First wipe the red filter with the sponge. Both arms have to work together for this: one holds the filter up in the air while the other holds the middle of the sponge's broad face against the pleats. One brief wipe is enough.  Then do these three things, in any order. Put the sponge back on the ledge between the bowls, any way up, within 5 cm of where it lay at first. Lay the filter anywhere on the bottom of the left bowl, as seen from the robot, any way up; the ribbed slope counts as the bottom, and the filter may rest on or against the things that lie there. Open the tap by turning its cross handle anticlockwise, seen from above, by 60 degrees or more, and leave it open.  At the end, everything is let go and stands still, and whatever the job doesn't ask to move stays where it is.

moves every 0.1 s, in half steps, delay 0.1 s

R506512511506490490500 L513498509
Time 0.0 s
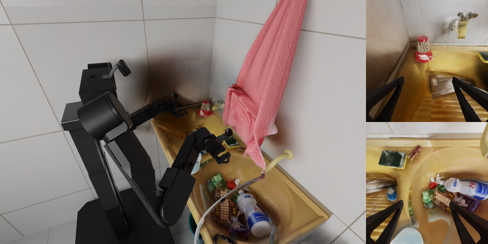C534 R550653405554581522537501407099e491640330 L506653513586535536538499408100e395665480

R516522522513480477500 L524498518499500504500
R510542516511480478500 L536496526
R510552509512482481500 L540494530500498503500
R519550506510482480500 L536502529498498506500
R521550503509482481500 L536504529498498506500
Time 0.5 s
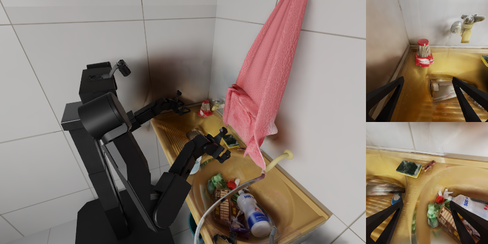C534 R553655414564562545555503417099e487642328 L512651516586537536539499408100e401665483

R525548508508480485500 L536500532
R528544511505478488500 L534500530499500504500
R534538519504474493500 L534504530499500507495
R538530526503470497500 L536500532500498506495
R552512532502470494500 L537500530499498504500
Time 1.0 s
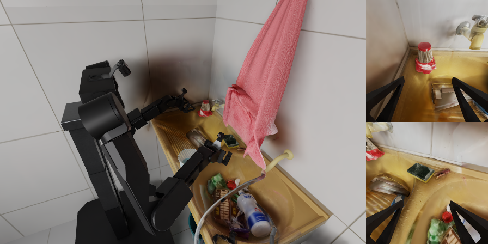C534 R556663425554548569578502437099e488640327 L521650523584540536539499408095e411663488

R554510532502470494500 L536502529498498506500
R549518530501472499500 L530502529499498507500
R547518523500478500500 L527500527
R540516522501482501500 L523502523
R525510517501492501500 L514506515
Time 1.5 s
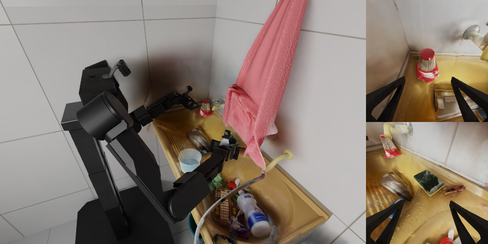C534 R563664433537544582591499459099e499634332 L527650527583543536540500409095e418661492

R519508514501494501500 L511506512
R512506516503490500500 L511502512499500504500
R522502517503492500500 L512500513
R521500516503492500500 L513496512
R518504513501494499500 L512502511
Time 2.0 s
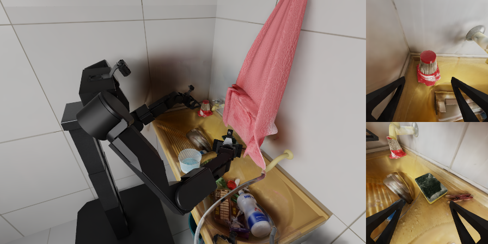C534 R566665438528541587595500469099e505631337 L530649529582544536541500409095e421660493

R518506513500494500500 L510504509
R515504513500492500500 L509502511
R516500512 L508500509
R514500505 L506500508
R507500504 L503502505
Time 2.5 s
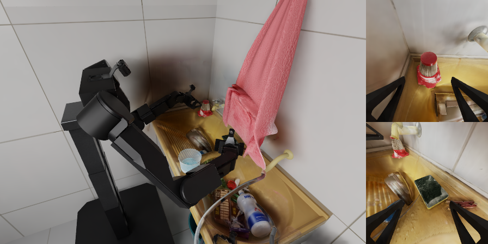C534 R568666440524541588597500474099e508629340 L531650530582545536541500409095e422659494

R506500502 L503502505
R504498504 L503502505
R506498502 L503502505
R506498502
R506498502
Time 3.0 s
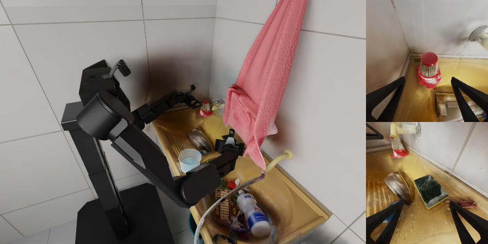C534 R568666440524542588596500474099e509629341 L531650531582545536541500409095e423659494

R503498503
hold
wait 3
R516500525500488500500 L516510506
R530502551500476500500 L535520512499502501500
R539500540499488501500 L529518510
